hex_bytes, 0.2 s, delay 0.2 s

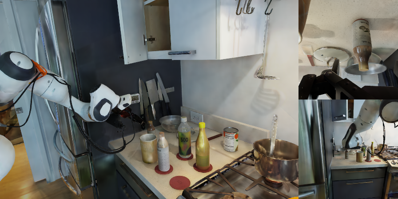R -88 408 1063, 55 73 41, -59 -1 81, 88. Camera 565, -2 25 97, 100 9 0

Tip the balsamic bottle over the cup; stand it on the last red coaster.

80383283482D7F382B000
